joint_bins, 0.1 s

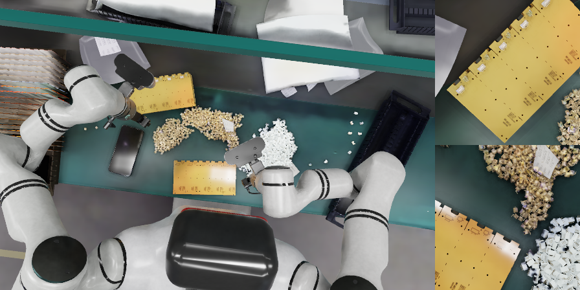R joints 51 102 -135 -124 -121 -108 243, 164 -111 77, 0 -1 -100, 57 -82 1, 8. L joints -39 -81 108 101 113 105 -200, 292 244 110, 0 0 -100, -50 -87 0, 4. Camera 200 9 893, 5 0 -100, 12 -99 0

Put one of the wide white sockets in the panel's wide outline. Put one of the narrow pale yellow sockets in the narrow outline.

134 135 128 140 126 130 127 0 128 128 128 128 128 128 128 0
